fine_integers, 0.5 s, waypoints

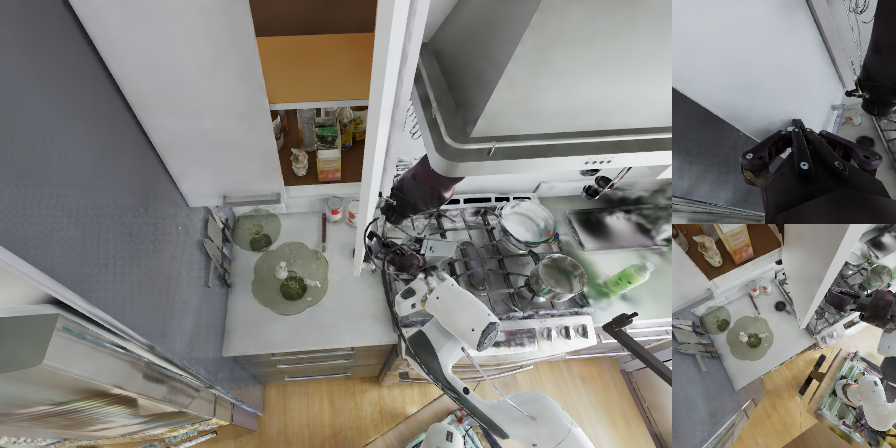R 529 -76 642, 97 15 -20, -3 -75 -66, 1. Camera 170 222 1407, 48 -26 -84, -48 -88 0
52911,-7553,64189,-19970,6111,-15315,135

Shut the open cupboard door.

60633,-1463,64346,-20146,7002,-15781,155
